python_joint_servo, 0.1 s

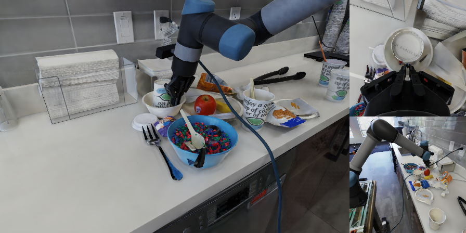R joints -166 -46 81 -140 -89 -3, 722 318 65, 25 7 -97, 29 -96 0, 9. Camera 194 658 361, 73 -47 -50, -54 -84 0
arm.servo_j([-2.901, -0.800, 1.411, -2.440, -1.561, -0.057])
arm.gripper.move(0.009)

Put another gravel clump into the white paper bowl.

arm.gripper.move(0.002)
